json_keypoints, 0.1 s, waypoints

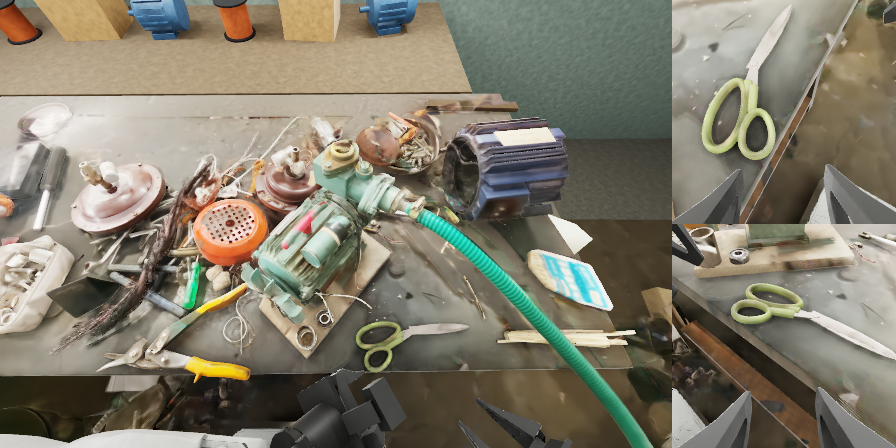R 278 -306 69, 67 59 -44, 66 -75 0, 39. L 307 -150 81, 38 -59 -71, -86 -50 -5, 50. Camera 321 -110 556, 50 2 -87, 1 -100 -1
{"right": {"points": [196.9, -376.8, 121.8, 258.1, -283.4, 68.8, 297.4, -328.0, 68.8]}, "left": {"points": [260.6, -79.1, 166.2, 276.2, -167.6, 79.3, 337.1, -132.4, 82.9]}}

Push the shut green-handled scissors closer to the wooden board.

{"right": {"points": [197.2, -377.7, 120.3, 257.5, -282.9, 68.5, 297.9, -327.9, 68.5]}, "left": {"points": [260.6, -77.9, 167.7, 276.2, -166.9, 81.4, 336.7, -132.3, 84.8]}}
